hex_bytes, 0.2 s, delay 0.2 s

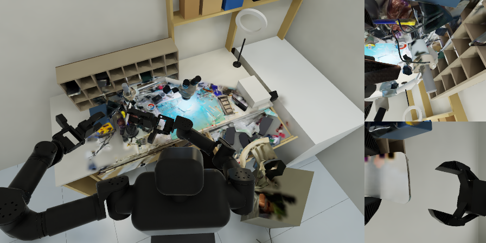R -307 906 585, -96 -15 24, 16 -99 3, 60. L -417 867 541, 51 36 78, 47 -88 9, 94. Camera 1145, -1 86 51, 100 1 0

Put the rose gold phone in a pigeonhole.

8087F68107F47F97FE9CD73282381676A7D2777007
